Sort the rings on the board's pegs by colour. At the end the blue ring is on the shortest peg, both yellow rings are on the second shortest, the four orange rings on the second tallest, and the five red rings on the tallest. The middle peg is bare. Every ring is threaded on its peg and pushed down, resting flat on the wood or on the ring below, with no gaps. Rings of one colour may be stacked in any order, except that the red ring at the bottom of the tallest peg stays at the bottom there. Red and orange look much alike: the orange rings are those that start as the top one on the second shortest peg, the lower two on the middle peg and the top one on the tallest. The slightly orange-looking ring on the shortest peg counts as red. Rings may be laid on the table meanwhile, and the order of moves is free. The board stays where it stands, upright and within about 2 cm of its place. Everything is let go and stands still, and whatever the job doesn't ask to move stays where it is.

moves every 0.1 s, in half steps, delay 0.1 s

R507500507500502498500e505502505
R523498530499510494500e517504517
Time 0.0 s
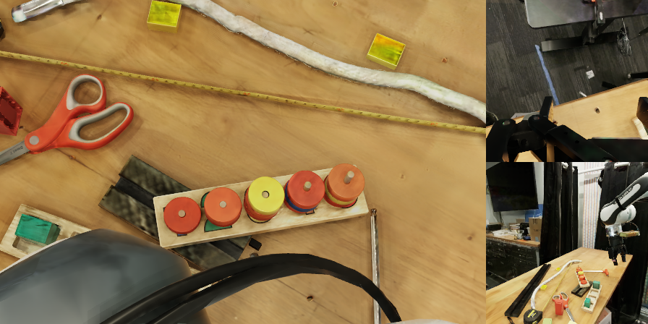C574 R496640228475595480432497573080e415529190

R548496565498522489500e535510536
R576496608497534483500e555520562
R598498646497544479500e573530587
R607504676498552477500e583542609
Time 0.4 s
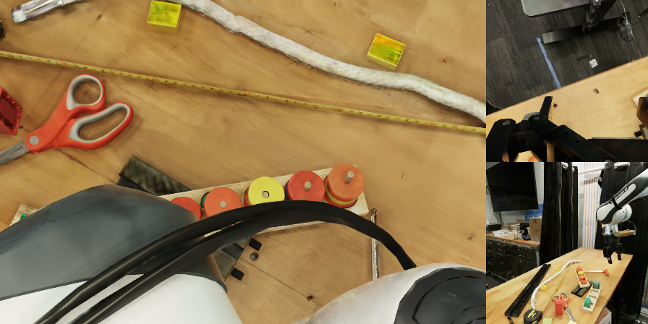C574 R502639236479596483439501579080e418530193

R608510696498556475500e583554623
R600514703498556475500e576564630
R589518699500552478500e566570628
R573518682501546480500e554570618
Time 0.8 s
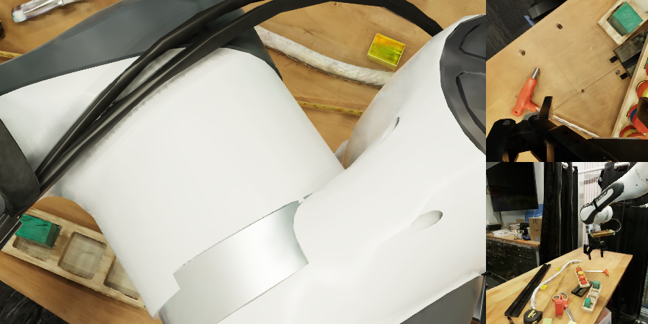C574 R514639263488599488462507592080e427535207

R558516651501540482500e540564600
R543510608500530488500e528550574
R530504564501518492500e519534546
R523500532501512496500
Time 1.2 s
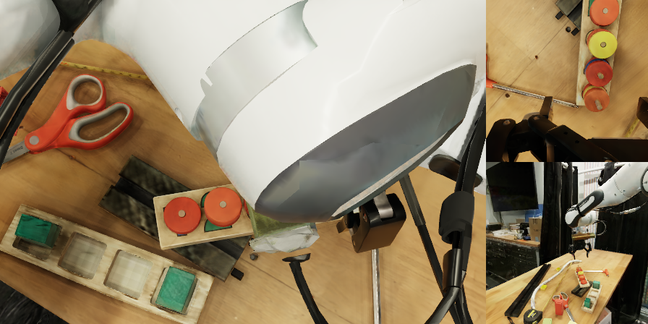C574 R521642285495599490479509597080e432542220

R516496513500508498500
R511494508500506500500
R505496507
R503498509
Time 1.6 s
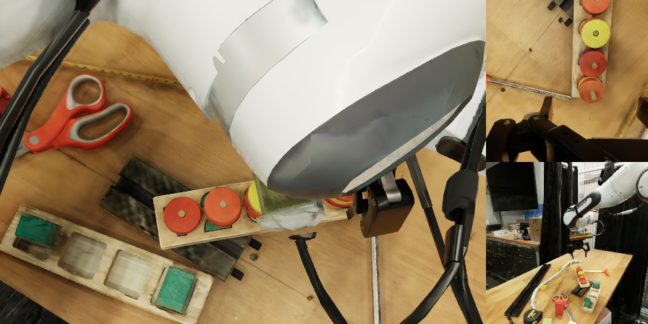C574 R523642286496599490482509598080e433544222

R501500506
hold
hold
hold
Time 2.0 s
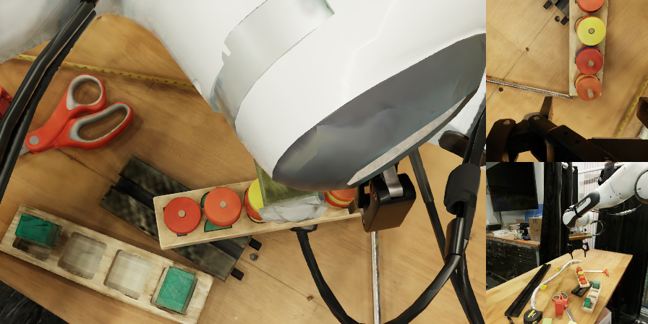C574 R523642288496599490483509598080e434545223

hold
hold
hold
hold
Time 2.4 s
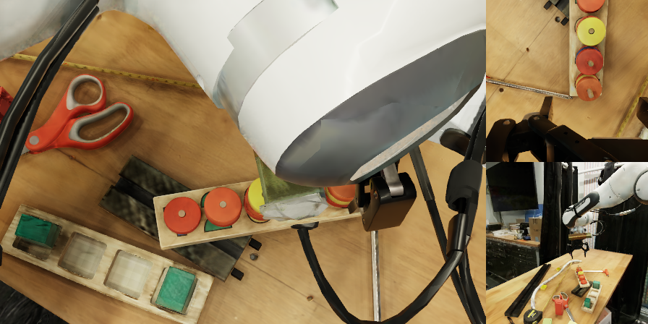C574 R523642287495599490483509598080e434545223

hold
R504506503502500502474
R509514506502498502474
R515536507501498504476
R523556510501496504485
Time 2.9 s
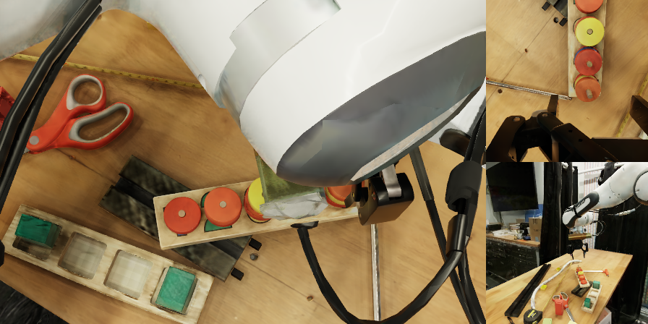C574 R523643288494599490484509598065e434546224

R521550508501496504493
R521554506502494502500
R519550505502494500500
R517546505504494499500
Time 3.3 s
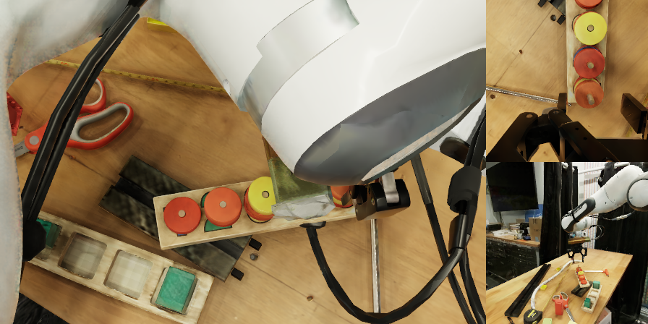C574 R524650288492599489484510598054e437549227

R513536504504494499500
R512532504504494499500
R510528502506494499500
R508526501506494499500
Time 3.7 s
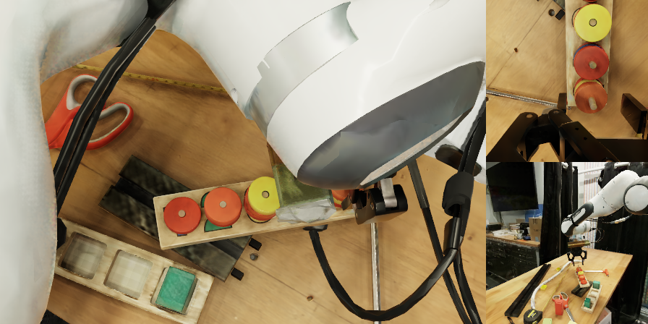C574 R525655288492599488484511598054e438551229

R506526501506494499500
R504522501506494499500
R502524500506494499500
R502524498506494499500
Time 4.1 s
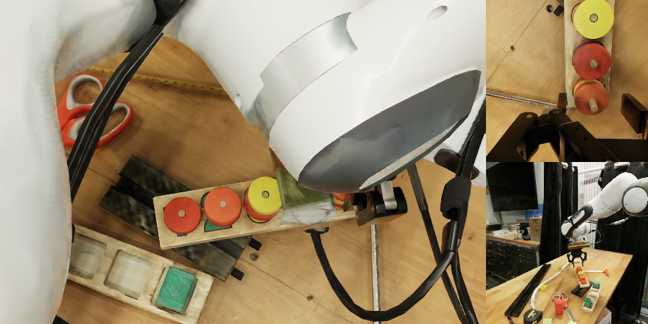C574 R526658288492599488484511598054e439552229

R500520498506494499500
R500514498506494501500
R500510500506494501500
R502508500506494499500
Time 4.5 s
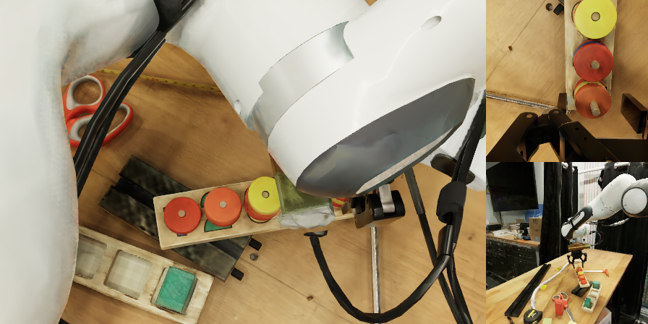C574 R526660288492599488484511598054e439553230

R502506500506494499500
R502506500504494499500
R500506498504496501500
hold
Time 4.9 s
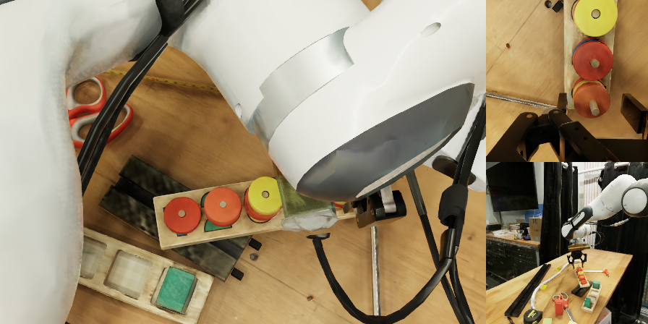C574 R526661289492599489483509598054e439553229

hold
R496496499
R496494499
R494494499
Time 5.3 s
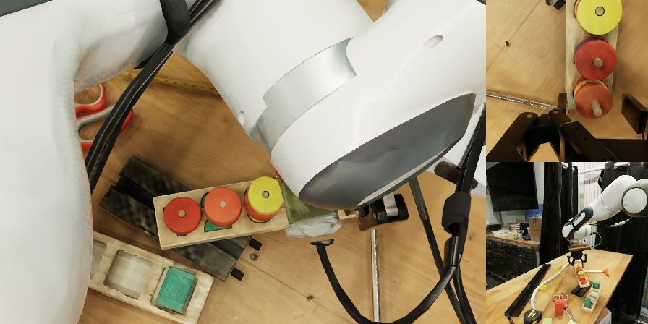C574 R526661288492599490482508598054e440553229

R496494499
R498496498
hold
hold
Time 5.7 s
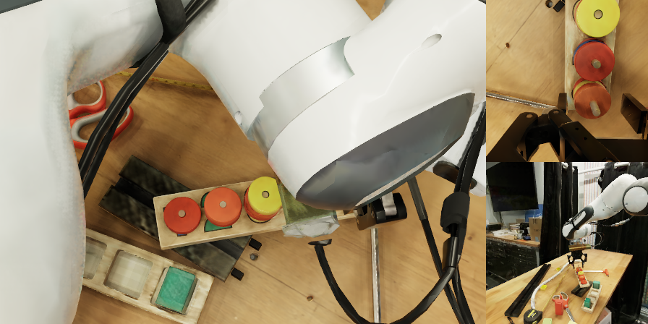C574 R526661288492599491482508598054e439552229

hold
hold
R498500500500500500469
R498498498500500500469
R498498498500500500471
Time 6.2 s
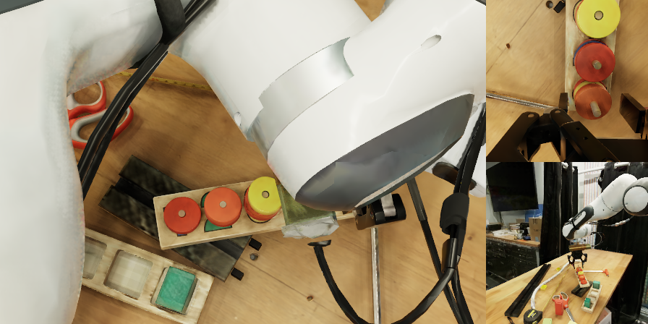C574 R526661288492599490482508598047e439552228

R498498500500500500480
R498498500500500500487
R500500500498500500487
R500500500498500500487
hold
R500496500
R500490500495500503490
R500482500
R502472502
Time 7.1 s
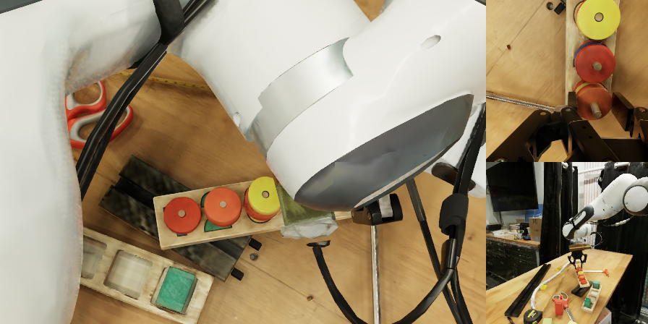C574 R525660288491599490482508598036e439552228

R506464503
R508458503
R508456501
R510456500
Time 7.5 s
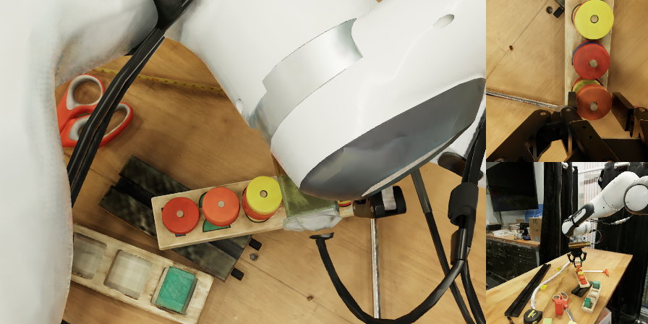C574 R525656289491599490481508598036e439551228

R510456500
R510458500
R512458500
R512458498496502497490
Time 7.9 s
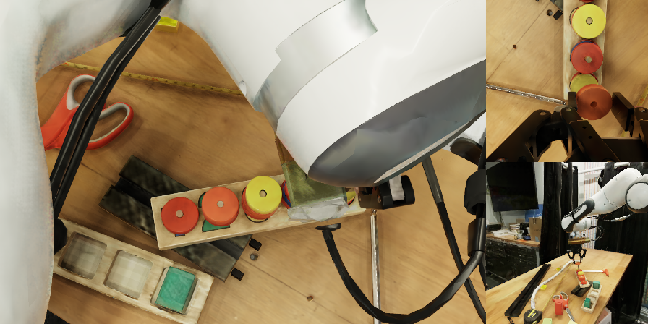C574 R525650290490599491481507598036e438550227

R527462486499502496490
R538466476501502494490
R556484456503502492490
R570502445506500491490
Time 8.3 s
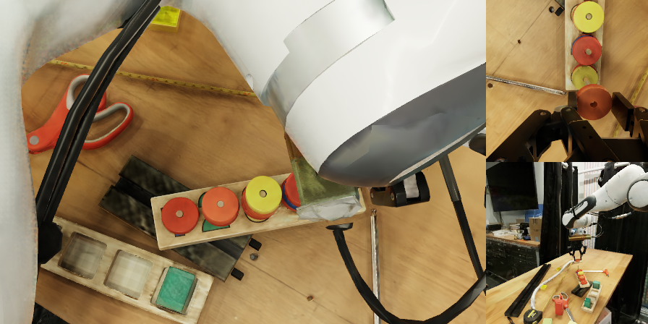C574 R528645289492599493482506598036e438549225

R565514448506498491490
R559538451506498491490
R552554456507498493490
R552566458509498493490
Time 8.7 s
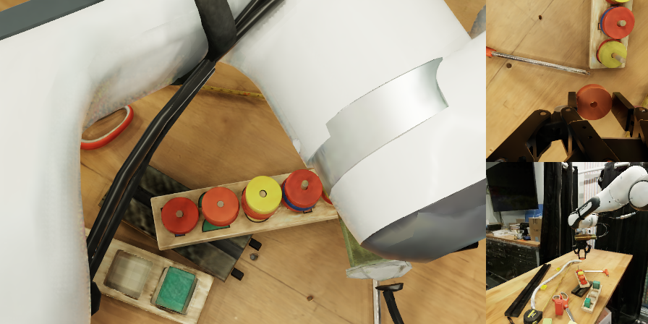C574 R537647281496600495483504598036e440549223

R539554470507500495490
R532560481505500497490
R524564492
R520566499
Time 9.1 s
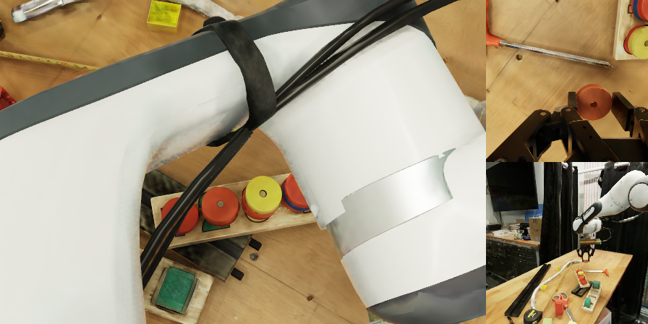C574 R542654275498600498483502599036e442550222

R520564499504498499490
R520556499
R518544501
R516536503
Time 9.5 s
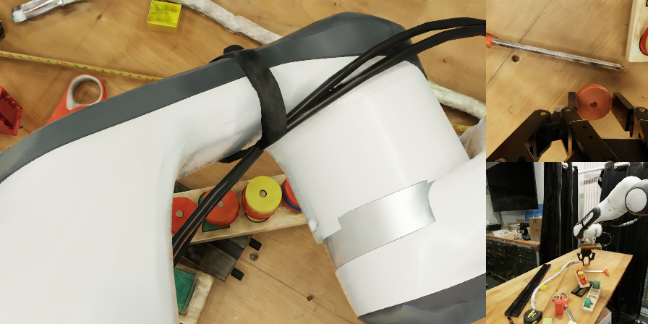C574 R543662274499600498483501598036e444552223

R513530506
R513530508
R511530508
R511532506
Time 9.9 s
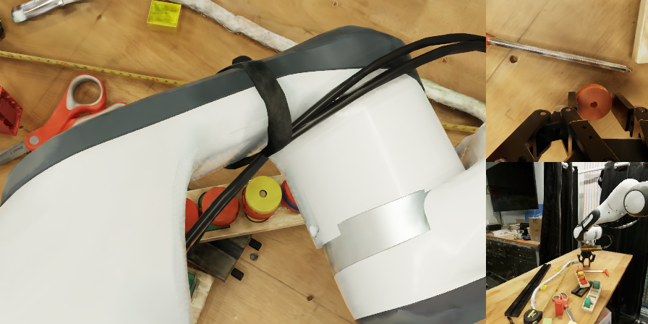C574 R543665274499600499483501598036e445553224

R511530506
R512524504
R513518506
R513514506
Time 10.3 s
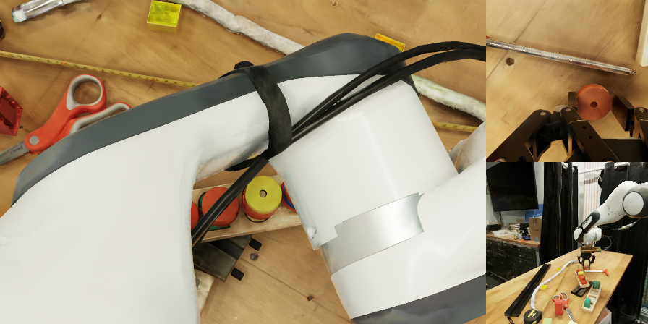C574 R543668274499600499483501598036e446554225

R513512506
R511512506
R511512506
R511512506
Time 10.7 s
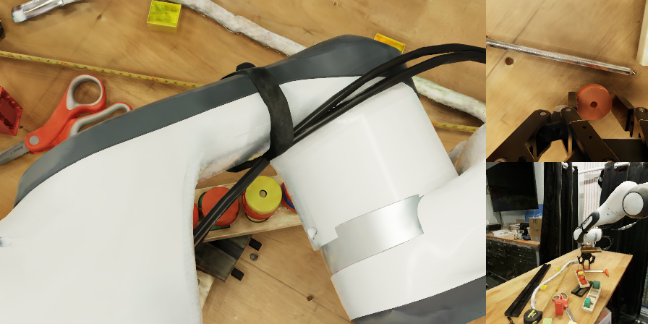C574 R543668274499600499482501598036e446554225

R510508504
R509504506
R507500505
R503498505
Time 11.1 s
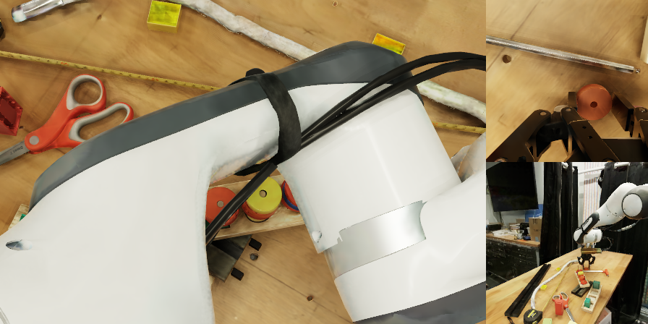C574 R544670274499600500482500598036e447555225

hold
hold
hold
hold
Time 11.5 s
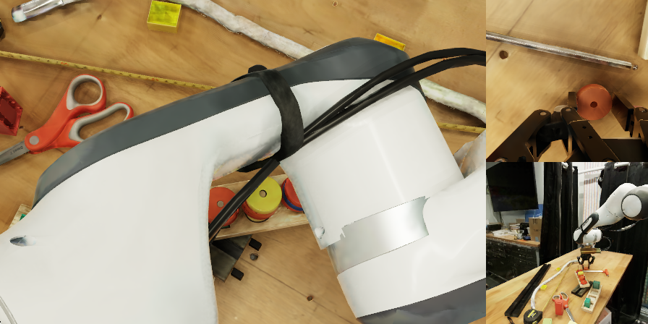C574 R545670275499600500482500598036e447556225

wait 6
R498498498500500500518
R498498498500500500518
R498498498500500500518
R498498498500500500511
